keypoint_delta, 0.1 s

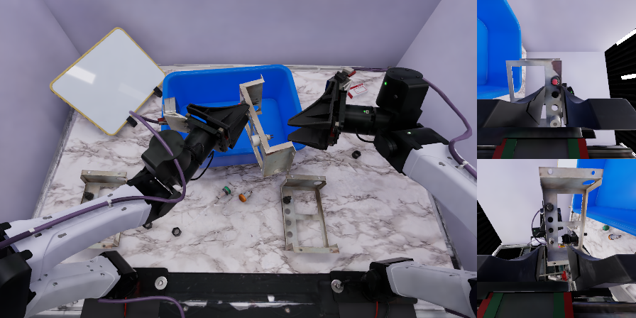R 122 442 306, -96 14 24, 16 99 4, 56. L 8 445 343, 52 -6 85, -7 -100 -3, 37. Camera 715, 1 89 47, 100 -1 0

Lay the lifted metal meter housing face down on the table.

R491496501501489487490482487 L500500500502537501498464499
